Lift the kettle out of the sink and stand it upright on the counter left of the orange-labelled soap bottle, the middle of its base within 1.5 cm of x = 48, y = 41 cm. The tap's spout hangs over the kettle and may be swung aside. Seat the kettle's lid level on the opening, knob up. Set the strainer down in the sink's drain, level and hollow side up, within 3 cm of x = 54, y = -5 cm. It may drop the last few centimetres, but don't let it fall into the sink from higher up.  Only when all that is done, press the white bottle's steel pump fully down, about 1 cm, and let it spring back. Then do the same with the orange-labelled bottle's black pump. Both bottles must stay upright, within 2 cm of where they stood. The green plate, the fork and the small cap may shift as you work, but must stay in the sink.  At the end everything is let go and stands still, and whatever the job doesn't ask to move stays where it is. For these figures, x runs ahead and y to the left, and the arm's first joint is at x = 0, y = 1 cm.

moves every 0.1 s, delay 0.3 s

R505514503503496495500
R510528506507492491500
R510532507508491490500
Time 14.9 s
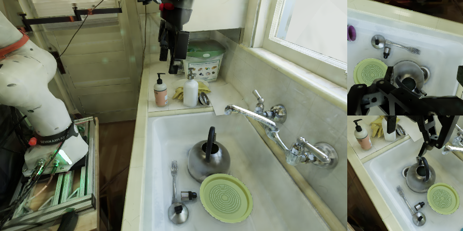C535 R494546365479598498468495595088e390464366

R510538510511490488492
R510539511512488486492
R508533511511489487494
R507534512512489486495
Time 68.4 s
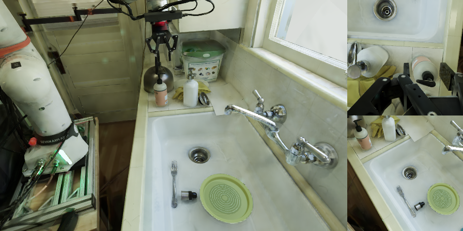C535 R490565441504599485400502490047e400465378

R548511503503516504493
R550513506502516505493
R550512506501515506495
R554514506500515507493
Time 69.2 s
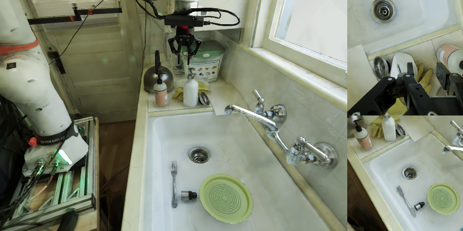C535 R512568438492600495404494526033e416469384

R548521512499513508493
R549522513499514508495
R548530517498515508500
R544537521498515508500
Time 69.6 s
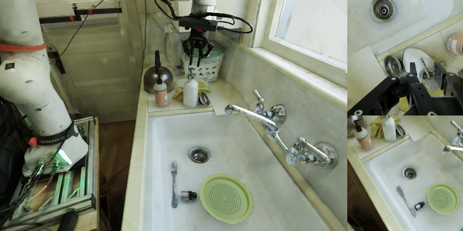C535 R523571440485599497408487538026e429476390

R538539522497514508500
R532543525497513508500
R527545526497513507500
R523544526497513506500
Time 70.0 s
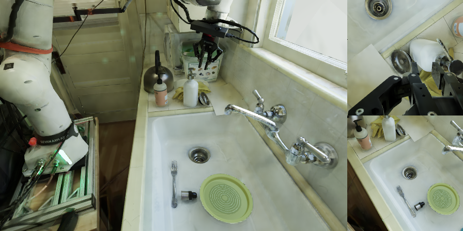C535 R531576444479598499415482550026e440484395

R518537522497510505500
R513534517498507504500
R509531512498505503500
R506528508498504502500
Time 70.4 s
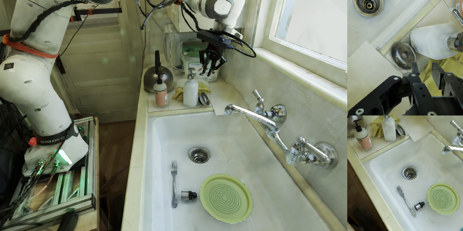C535 R536588452472596501424477561026e450496400

R505526506498503502500
R504523505
R505522504
R506521504
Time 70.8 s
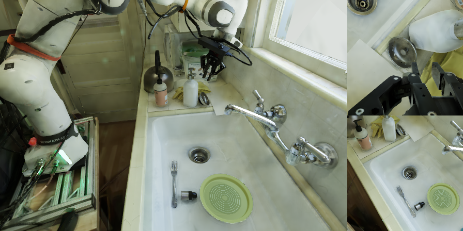C535 R537595455469595501428476565026e453501402

R506520504499502500500
R507521504
R507520504
R508518503
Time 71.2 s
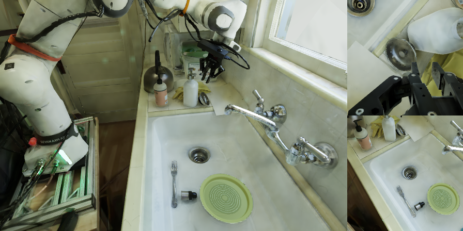C535 R536598455468595501428475565026e454503403

R508516503
R508513502
R508512502
R508512502
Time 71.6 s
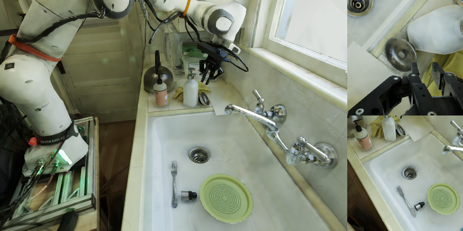C535 R535600456467594501429475566026e454504403

R508512502
R507511502
R506508501
R504504500
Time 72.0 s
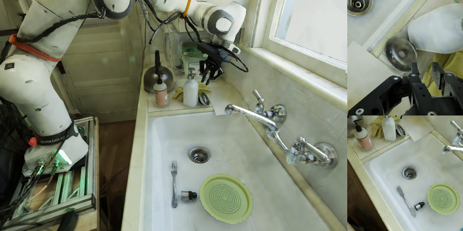C535 R536601456468595501429475566026e455505404

R502500500
R501498499
R500498498
R499498498
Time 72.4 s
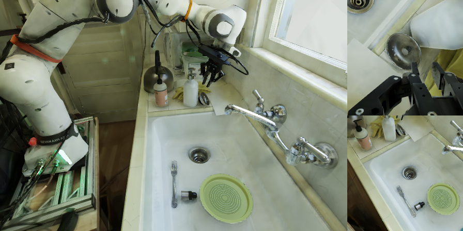C535 R537604457468595501429476566026e456507404

R498499497
R498499497
R498499497
R498499497
R498499497
R498499497
R498499497
R498499497
R498499497
R498499498
R498499498
R498499499
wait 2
R494509500500501501500
R491518501
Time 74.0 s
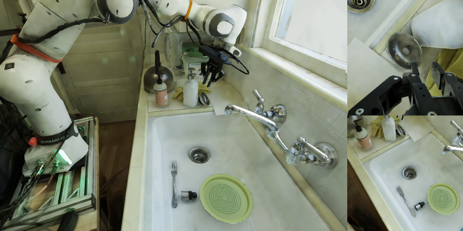C535 R538603457468595500429476566026e456507404

R490523502501502501500
R492524504
R494521506
R496517508
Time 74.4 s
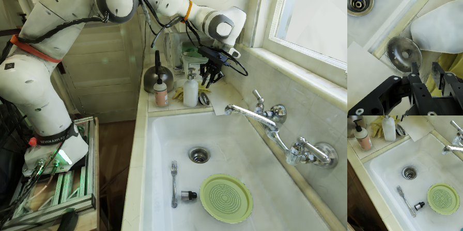C535 R536605456467594500430475567026e456507404

R497514509502502499500
R498512509502502499500
R499509509502501499500
R500509509503501498500
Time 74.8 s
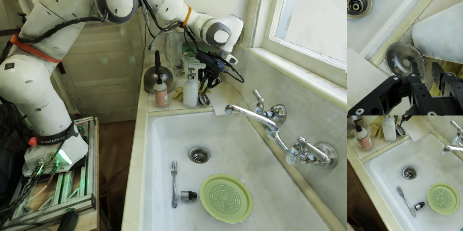C535 R533612455466594499430475567026e456507404

R500510509503501498500
R500511509503501498500
R500508509
R501505509
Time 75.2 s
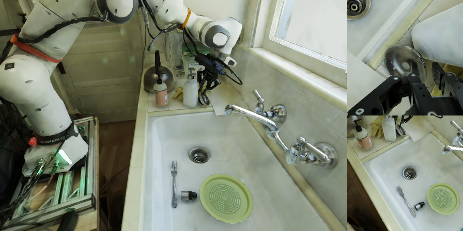C535 R532614455466594499431475567026e456507404

R501503509
R502502508
R501502508
R500501506
